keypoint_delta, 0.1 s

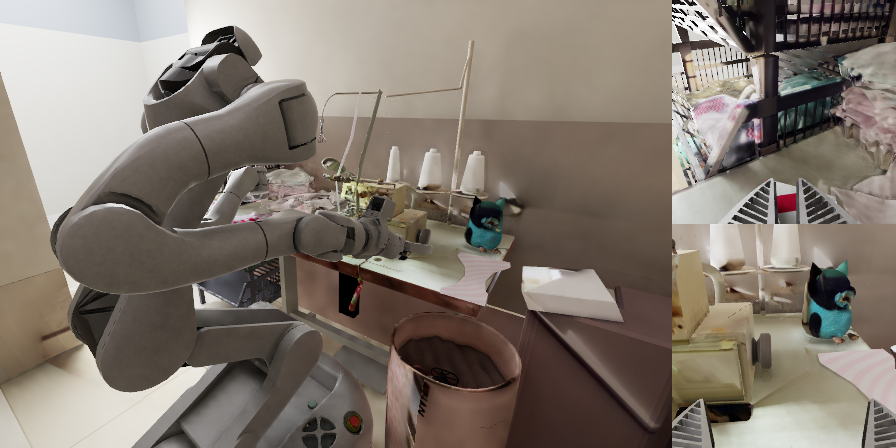R 187 342 792, 59 37 72, 77 0 -64, 119. L -365 375 1358, -31 42 85, 94 -1 35, 15. Camera 443, 0 34 94, 100 0 0

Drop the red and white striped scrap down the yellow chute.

R500500500503500497497500503 L492495472534498504539498517
